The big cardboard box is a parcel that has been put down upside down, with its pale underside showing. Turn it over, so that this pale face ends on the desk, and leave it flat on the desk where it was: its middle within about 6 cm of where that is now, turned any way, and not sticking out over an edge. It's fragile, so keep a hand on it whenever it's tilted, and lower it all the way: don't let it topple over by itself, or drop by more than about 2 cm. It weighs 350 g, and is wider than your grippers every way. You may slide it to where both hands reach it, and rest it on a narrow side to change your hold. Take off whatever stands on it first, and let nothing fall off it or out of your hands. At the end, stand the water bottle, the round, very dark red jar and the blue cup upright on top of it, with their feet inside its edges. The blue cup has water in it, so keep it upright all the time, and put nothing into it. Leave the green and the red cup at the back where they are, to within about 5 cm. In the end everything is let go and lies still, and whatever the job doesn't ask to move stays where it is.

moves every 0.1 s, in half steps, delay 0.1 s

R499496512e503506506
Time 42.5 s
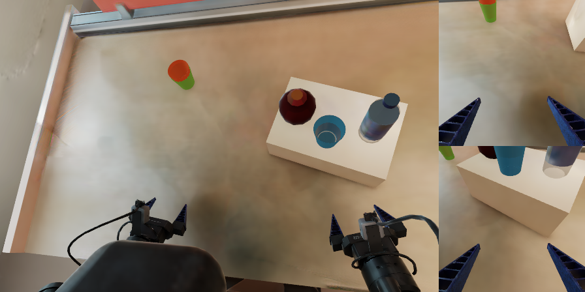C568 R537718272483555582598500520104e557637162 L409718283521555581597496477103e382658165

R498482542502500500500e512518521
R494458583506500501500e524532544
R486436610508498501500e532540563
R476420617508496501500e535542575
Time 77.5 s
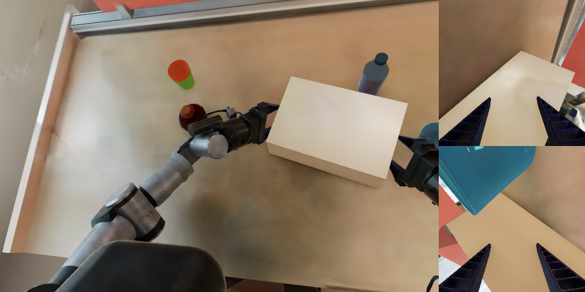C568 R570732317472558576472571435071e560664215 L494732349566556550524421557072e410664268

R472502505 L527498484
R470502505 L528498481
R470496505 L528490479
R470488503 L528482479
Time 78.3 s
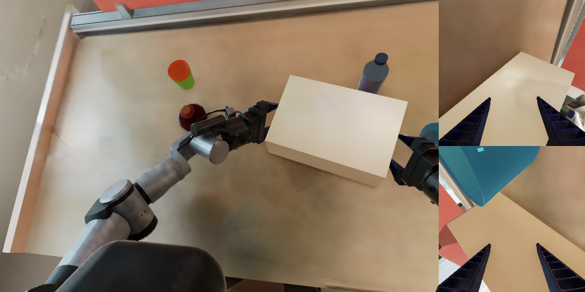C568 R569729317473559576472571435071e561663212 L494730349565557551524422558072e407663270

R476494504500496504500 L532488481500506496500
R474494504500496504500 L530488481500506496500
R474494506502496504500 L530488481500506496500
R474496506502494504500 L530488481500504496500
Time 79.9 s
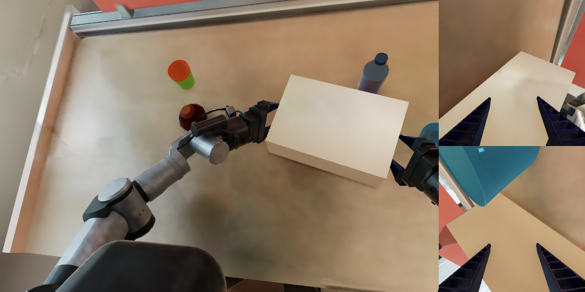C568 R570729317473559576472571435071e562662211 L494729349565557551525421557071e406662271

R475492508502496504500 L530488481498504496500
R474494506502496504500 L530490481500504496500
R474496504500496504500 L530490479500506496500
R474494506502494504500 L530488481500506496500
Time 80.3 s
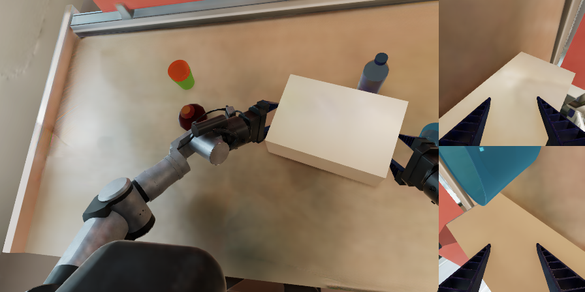C568 R570729317473559576472571435071e562662211 L494730350564557551525422557071e406662271

R474494506502494504500 L530488481500506496500
R474494506503496506500 L530490481500506496500
R474494506501496506500 L530490481498504496500
R474494506501496506500 L528490481498504496500
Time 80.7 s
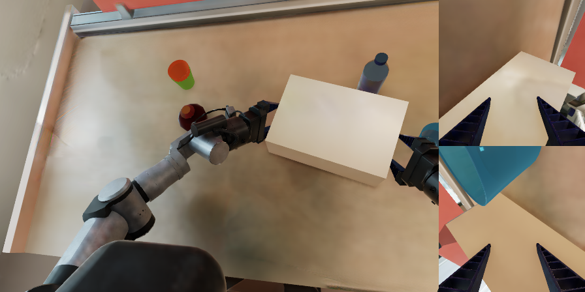C568 R570729317473559576472571435071e562662211 L494730349565557551525421557071e406662271

R474494506502496504500 L530488481500506496500
R474494506502496504500 L530488481499506494500
R474494506502494504500 L530488481499506494500
R473492509502494504500 L529488483
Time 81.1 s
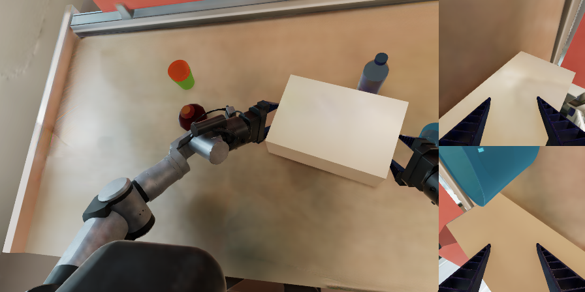C568 R570729317474559576472571435071e562662211 L494730349565557550525421557071e406662271

R475492508503496506500 L529488483
R475492508503496506500 L529490483
R466480501497490512500 L520476476489510495500
R455468496492484521500 L509464471481516492500
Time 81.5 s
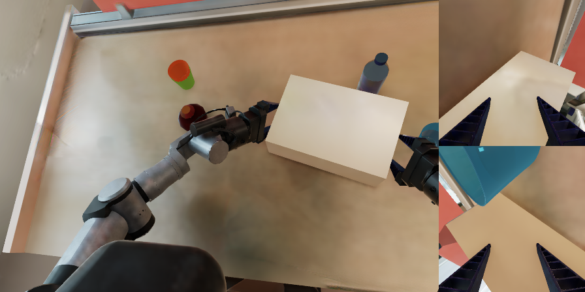C568 R569729316472560575472570434071e562662211 L494729349566557549525422558071e405661271

R445456491490482523500 L495450462477518488500
R438456484490482525500 L484448453475518488500
R442466485494484521500 L490458457481514490500
R457476492495488514500 L503468464487510491500
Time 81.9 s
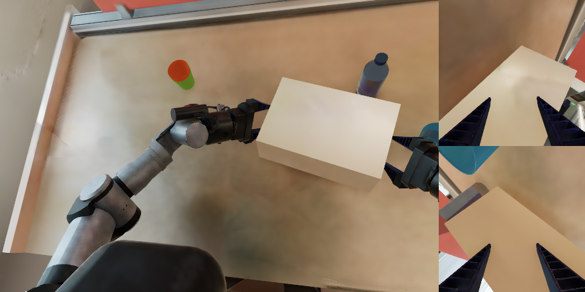C568 R562722313458560568469561427071e565658213 L487723344571561534527430566071e396659273

R461480493495490512500 L507474465489508491500
R459478496497490512500 L505472467489508491500
R459478494497490512500 L505472467489508493500
R464480497499492510500 L507474471491508493500
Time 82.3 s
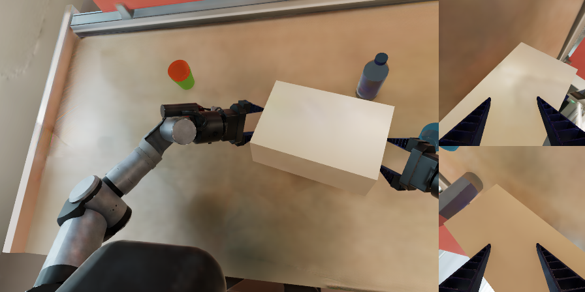C568 R559720310451560563469555423071e566657214 L482720341574561528528434570071e390658273

R464482497499492510500 L507476471491508493500
R461482493497490510500 L503478470489506493500
R461480493497490510500 L503476468489506493500
R459478496499490510500 L501474470489506491500
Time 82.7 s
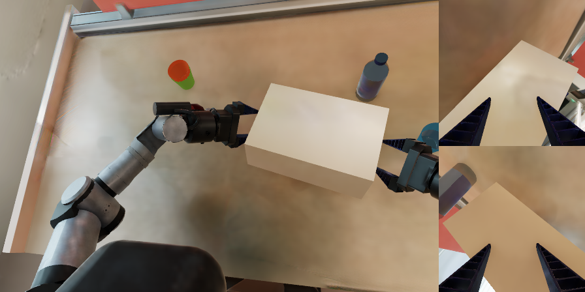C568 R555718309446560559469552420071e566656214 L478718338575562523528438573071e386657273

R461480493497492512500 L501474470489506491500
R463482493497492510500 L503476472491506493500
R463482495499492510500 L503476472491504493500
R461480493499492510500 L501476470491504493500
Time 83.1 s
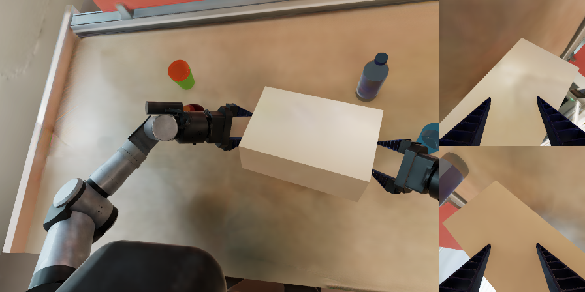C568 R551715307442559556469548418071e567655214 L474716335577561519528442576071e382657272

R461480492497492510500 L499476468491506493500
R463482491497490510500 L499474468491506493500
R463482491497492510500 L499476470491504493500
R465482493497492510500 L501476472491504491500
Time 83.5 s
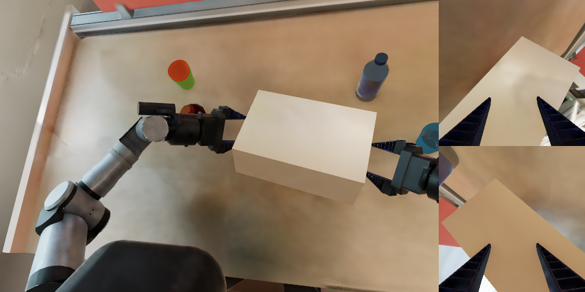C568 R547713305437558552470544415071e567655214 L470714332578561516527445579071e377656270

R465484491497492510500 L501476472491504491500
R465484493497492510500 L499476472491504493500
R463482493497492510500 L497476470491504493500
R463480493497492510500 L497476472491504493500
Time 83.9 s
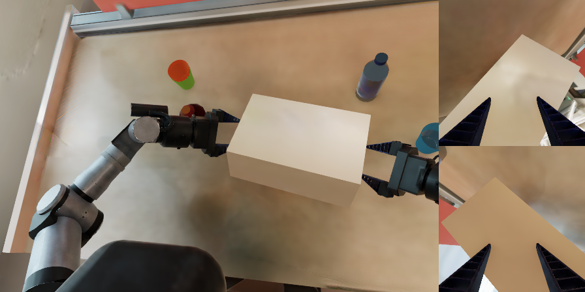C568 R544711303433556548471540413071e567655214 L466712329579560512526449582071e373656269

R463482491497492510500 L497476472491504493500
R465482493497492508500 L499476472491504493500
R465482493497492508500 L497478472491502493500
R465482493497492510500 L497476472491502493500
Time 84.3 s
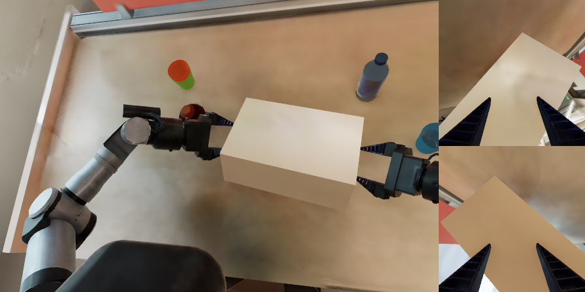C568 R540709301429555544472536411071e568654215 L461710325580559509526453584071e369655267

R465482491497492510500 L495476472491502491500
R465482491497494510500 L495476472491502491500
R465482491497494510500 L495478472491502493500
R467486491497492508500 L498478474491504493500
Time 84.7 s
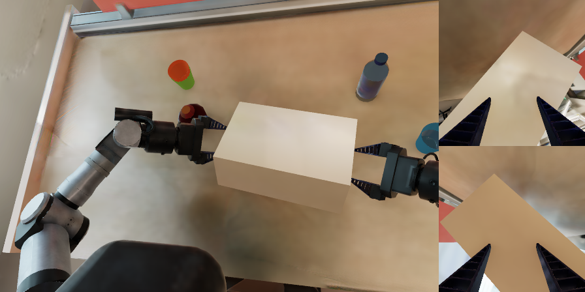C568 R536707300426553540473532409071e568654215 L457708322581558507524457587071e365654264

R467486491497492508500 L496478474491504493500
R465482491497492510500 L494478474491502493500
R465482491497494510500 L493478472491500493500
R465484491497494508500 L494478474491502493500
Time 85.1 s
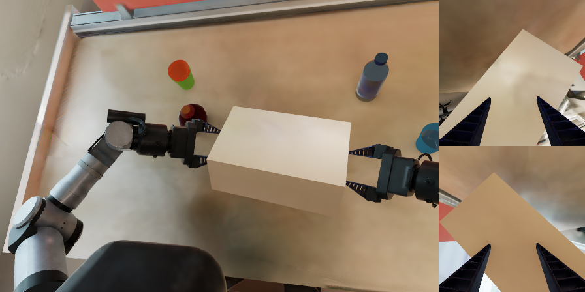C568 R532706298422552536475528407071e568654215 L453706318582557504523461589071e361653262

R467484491495492511500 L494478474491502493500
R469484491495492511500 L494478474493502493500
R469486493497494508500 L494478474493500493500
R467486491495494509500 L492480477491500493500
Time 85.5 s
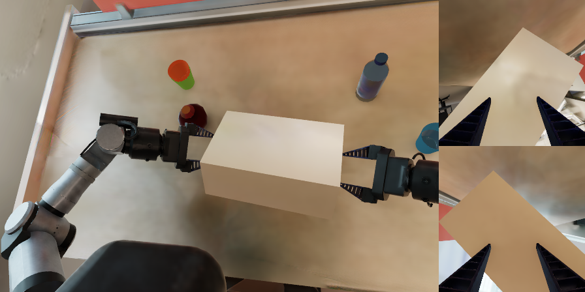C568 R528704296419550532477523406071e568654216 L448705315583555502521465591071e357653259

R467486489495494511500 L492480475491502493500
R467484491495494511500 L490480477491502493500
R467484491495494509500 L490480477491500493500
R467484493497494508500 L490482479493500493500
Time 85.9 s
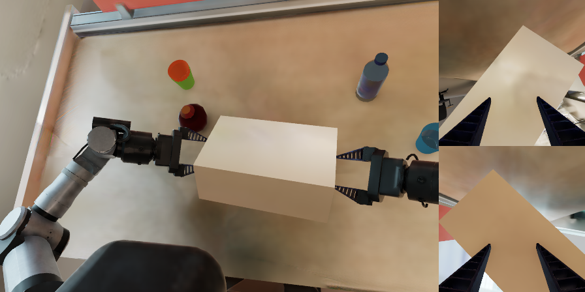C568 R524702294417548528478518404071e567654216 L444703311585553499520470593071e354652257

R469486493497494508500 L490480477493500493500
R469486491495494511500 L490480477491500493500
R467486491493494511500 L488480477491500495500
R467486491493494509500 L488482477491500495500
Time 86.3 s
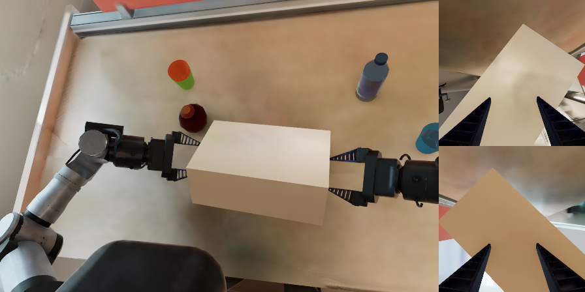C568 R520701292414545524480513403071e567655217 L440701308586551498517474595071e351651253

R469486491495494509500 L488482477491500493500
R471486493495494511500 L490482477491500493500
R469486493495494511500 L490482479491500493500
R469486493493494509500 L488482479489500493500
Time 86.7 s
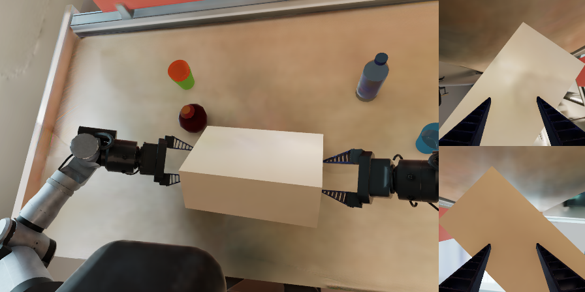C568 R516699291411542519483508402071e567655218 L435699304587549496516480597071e348649250

R469486491493494509500 L486482477489498493500
R467484491493494511500 L486482479489498493500
R469486491493494511500 L486482477489500493500
R471486493493494511500 L488484479491500495500
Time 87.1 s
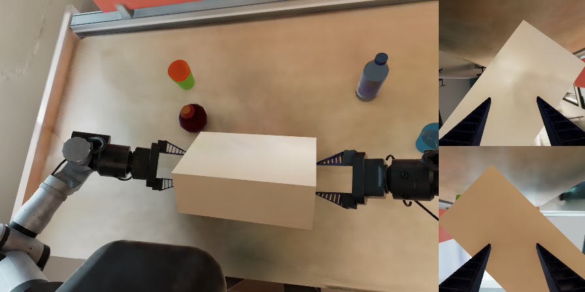C568 R512697289409539514485501401071e566656219 L431698301589546494513486598071e346648247

R471486493491496511500 L486484481489498493500
R471488491489496511500 L486482479487498491500
R469488491489496511500 L484484479485498493500
R469488493489496511500 L484486479485498493500
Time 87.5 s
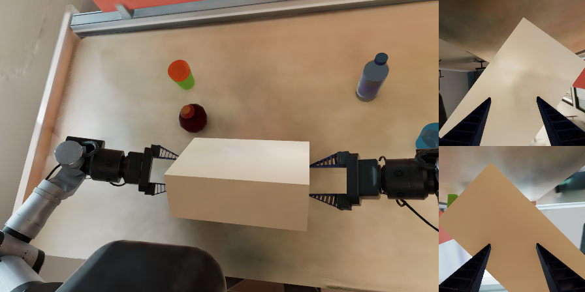C568 R508696288407535510487493401071e565657221 L427696297590543492511494599071e344647245

R471486493489494511500 L484484479485498491500
R478488496493496509500 L493488487491498495500
R478490496485498511500 L491488487485498493500
R473490492475498516500 L486484483475496488500
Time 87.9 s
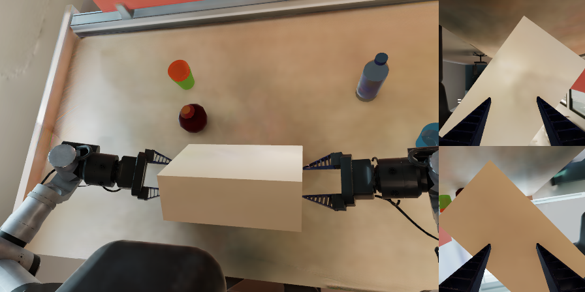C568 R505694286405531505490485402071e564658222 L423695294592539491509503600071e342646243

R475490492479498516500 L489488485477498490500
R486494495477502516500 L497494492473498490500
R492496499469504517500 L504494498467498489500
R492498501466504519500 L506496499463498489500
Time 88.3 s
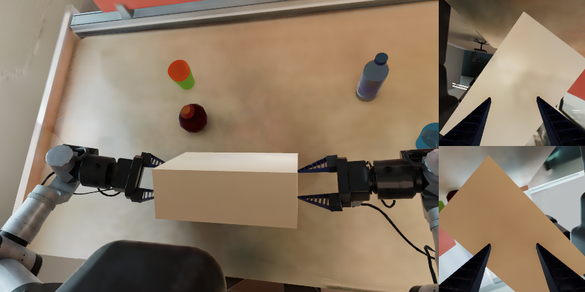C568 R502693285402521501491466406071e562660224 L421693292594531486507521597071e343647243

R492496501468506519500 L506494499463498489500
R494498501465506517500e497502506 L506494499463496489500
R494498499465506517500e498500504 L506496499463496491500
R494502499465506513500 L506496499465496493500
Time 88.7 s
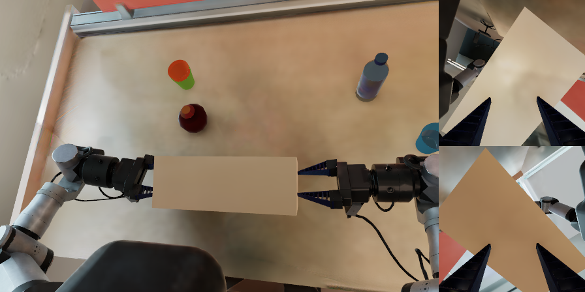C568 R502693285400509503493443418071e560661226 L421693292596521482506547588071e347651247

R494502499465508513500 L506496499465494493500
R494502497465510515500 L506496499463494493500
R492502497465510515500 L506498499463494493500
R492500497465510513500 L504496500463494493500
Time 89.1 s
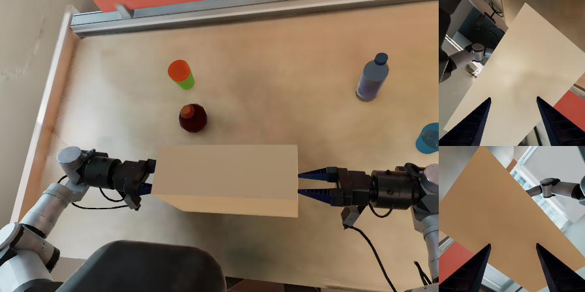C568 R502693286400501508494424436071e560662224 L421693292598513482505568573071e349653248

R492498497465510511500 L504496498463494493500
R496498496465510511500 L508498497465494495500
R498500498465510511500 L512502497465494495500
R506504501469510509500 L520504504467492495500
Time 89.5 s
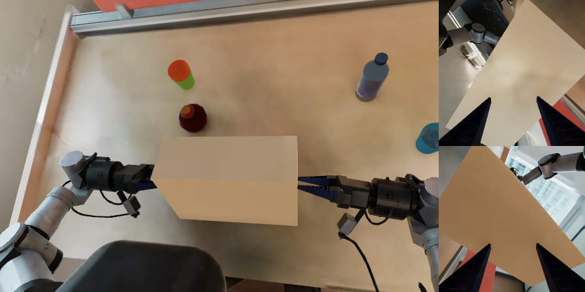C568 R502693286402497517496409458071e561662218 L421693293599506485503585553071e350655247

R513508507471510509500 L527506508470492497500
R511506507478508506500 L524504504478494498500
R511506505484506503500 L524506504484496497500
R513506507484506503500 L529506507484498495500
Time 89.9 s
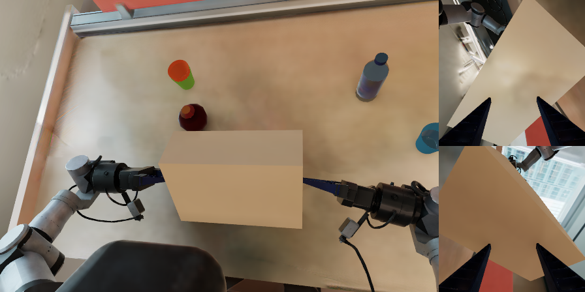C568 R506695288403497526497403476071e562661214 L424695295600502491501593536071e351657246

R515506509484508505500 L531506511484498497500
R515508507484508505500 L531506511484496497500e518522496
R508504503490504503500 L524502504490498497500e513520493
R506504503492502503500 L525500506492500497500
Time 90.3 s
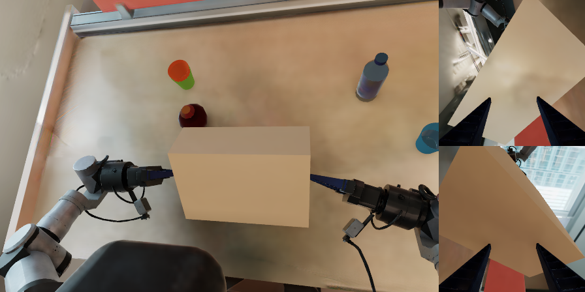C568 R510696290405498532498401487071e563661213 L429697297600501494501597525071e353659247

R511504507490504503500 L527502510490500499500
R513506509488506503500 L531506511488498499500
R513506507488506503500 L531508509488498499500
R515508507488506503500 L533506509490500497500
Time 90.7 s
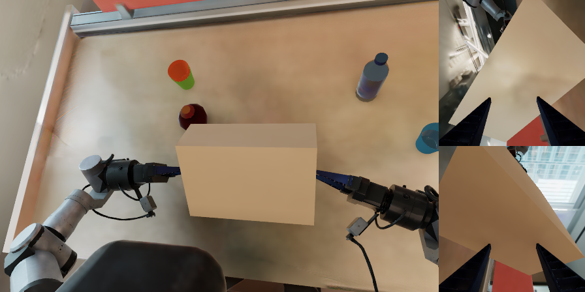C568 R514698292407500537499400495071e564660213 L432698300600500497500599517071e355661247

R509506505492504503500 L529504507492500497500
R509506505492504503500e492510499 L529504507492500499500
R511506505492504503500e492510497 L531504507490500499500
R513504507492504505500 L533504509490500499500
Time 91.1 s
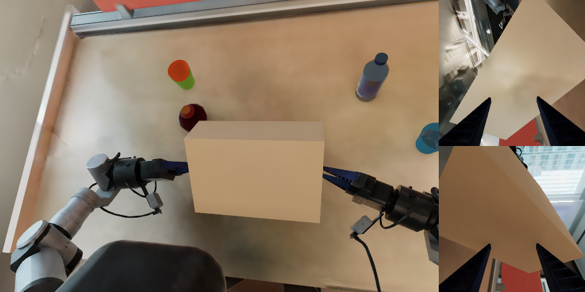C568 R518700294409502541499400502071e564660212 L437700303600500499500599510071e358663249

R511506507490504503500 L533506509490500499500
R509504509492504503500 L531506509492500499500e520516502
R509504507492504503500 L531504507492500499500e520516500
R509504507492504503500 L531502507492498499500
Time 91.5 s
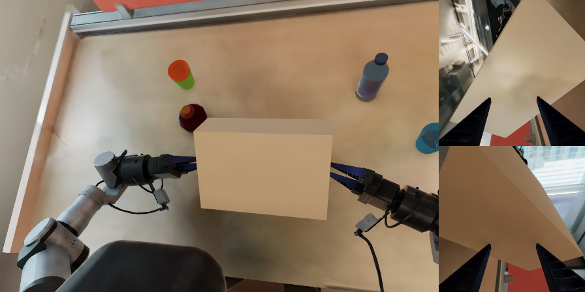C568 R522702296411504546500400509071e564660212 L441702306600501501499600503071e361664250

R509506507492504503500 L533504507492500499500
R511506507492504503500 L535504505492500499500
R511506507492504503500 L535506507492500499500
R509506509492504503500 L535506505492502499500
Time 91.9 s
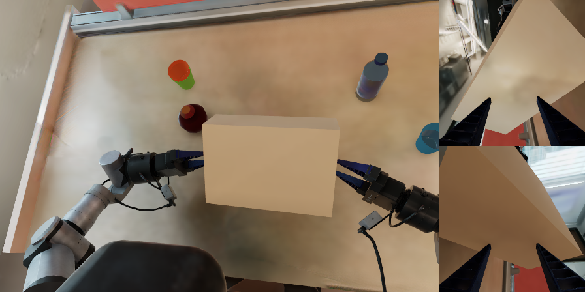C568 R526704298413507550501401516071e564659212 L446704310600501504499600497071e364666251

R507506509492504503500 L535504505494502499500
R507504507494504503500 L535504505494500501500
R509506507494504503500 L535506505492500501500
R509506507492504503500 L536506503492502499500
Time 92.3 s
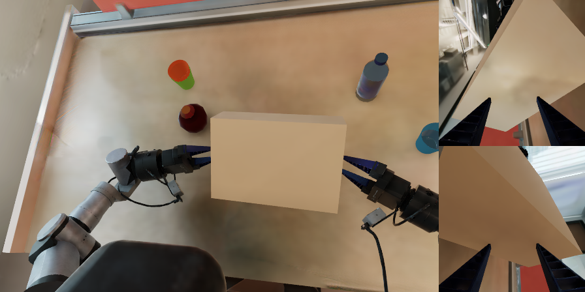C568 R531706300416509554503402521071e564659212 L450706313600503507498600491071e367667253

R509506509492504501500 L536506503492502499500
R507504509492504501500e494506501 L537506505492502501500
R505504508494502503500e492508501 L536504503494502501500
R505504510496504502500 L536504503494500501500
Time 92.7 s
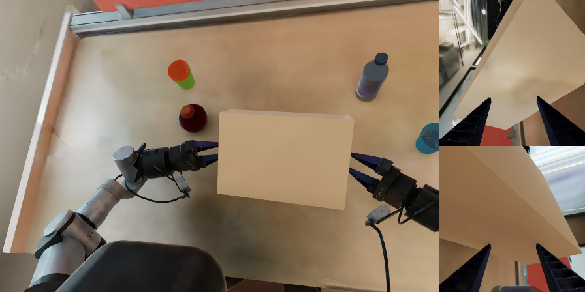C568 R535708302419514557503404527071e565659212 L455708316600504509497599485071e370667255

R505506510494504503500 L536506501492500501500
R505504510492504503500 L538504501494502499500
R507504509492504503500 L540504500494502499500
R505506510494502503500 L538504503492502501500
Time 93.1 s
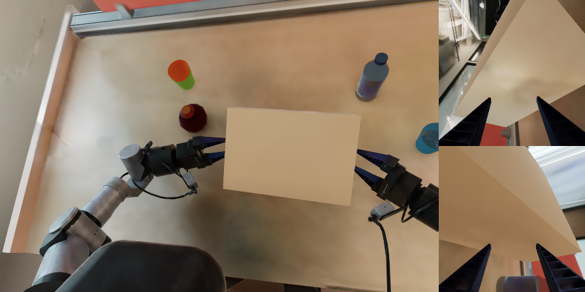C568 R539710304423517561505406533070e565659213 L459710319599506512496598480071e373668257

R503506508494502503500 L536504501494502501500
R501504510494502503500 L538504501494500501500
R503506508494502503500 L538504499492500501500
R503504510494504501500 L542502498494502501500
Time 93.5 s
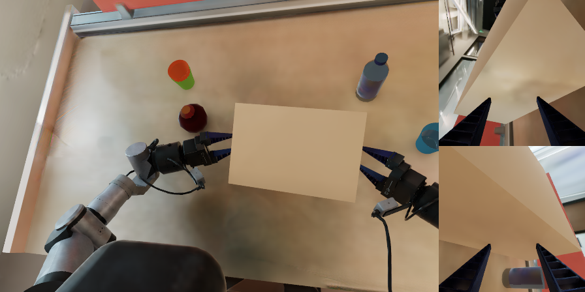C568 R543712306425520563507408537070e565658214 L463712323598510515495596474071e376668258

R505504512492504501500 L544502498494502501500
R501504508492502503500 L542504498492502501500
R499506510494502503500 L540504496494502501500
R499506510494502503500 L540504496494502501500
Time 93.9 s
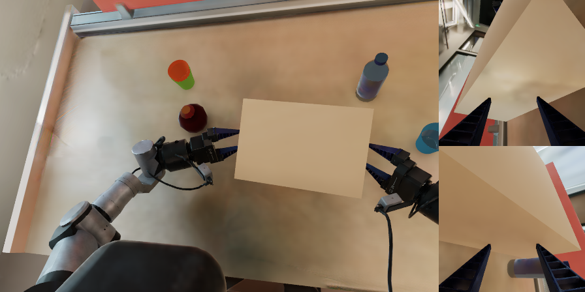C568 R548714308429525566508410543070e566657214 L468715326598513517493595469071e379668260

R499506510494502501500 L542504496494502501500
R501506512494502501500 L544504496494502501500
R499504512494502503500 L544504496492502501500
R499506512492502503500 L544504496492502501500
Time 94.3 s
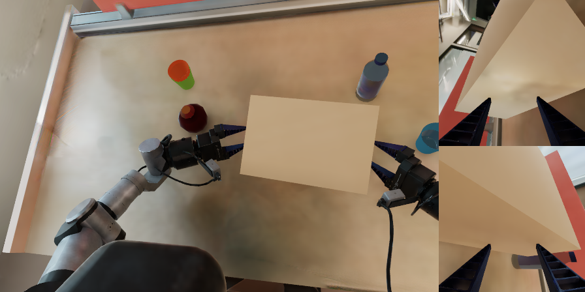C568 R552717310433529568510412547070e566656215 L472717329597516520492593464071e383668261

R497504510494502501500 L544502494494502501500
R495504512494502501500 L544502494494500501500
R495506511492502503500 L544502494492500503500
R497506512492502501500 L546502494492502503500
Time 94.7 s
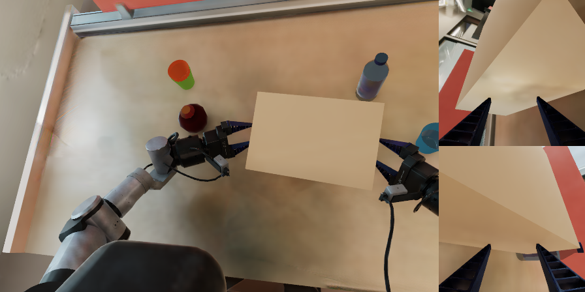C568 R555720312437534569512416552070e567655216 L476720332595521523491590458071e386668263

R499506514494504501500 L549500491494502501500
R495506514492502501500 L548502494494500501500
R491504511494500503500 L541500492494500501500
R491504513494502503500 L543500492494500503500
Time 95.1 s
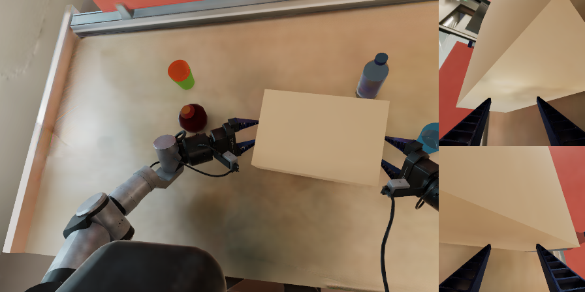C568 R559722314441540570513419557070e567654217 L480723334593526526489587453071e389668264

R493510513492504501500 L547502490492500503500
R495508514490504499500 L551502489492500503500
R493506515490502501500 L549502491490500503500
R487504513494500503500 L545498488492502503500
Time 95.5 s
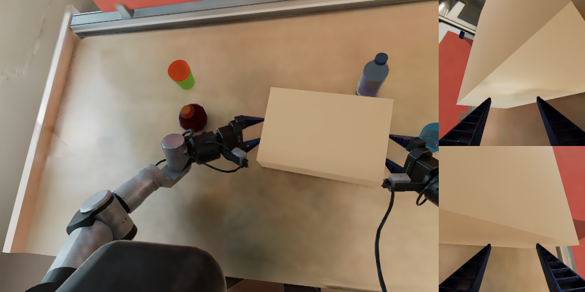C568 R563725316447547570515424563070e568653218 L484726337590532530488584447071e392667266

R485508513492502501500 L545500488492500505500
R487514513488506499500 L549504485490496505500
R483510514490504499500 L547502484492498505500
R477510510 L538502478
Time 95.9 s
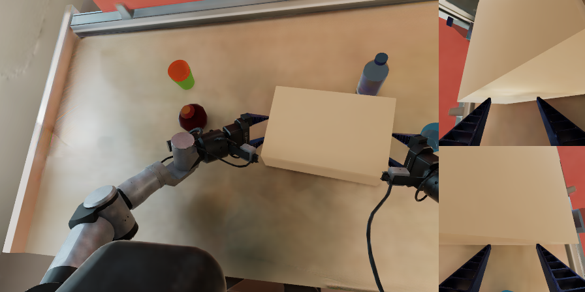C568 R566729317453554569517428568070e569651219 L487730339585540534486579441071e394665267

R472510507500494504500 L534502477500508496500
R470512505501494506500 L532504477497508494500
R470510505501494506500 L530502477497506494500
R480504502503494506500 L516500480497506494500
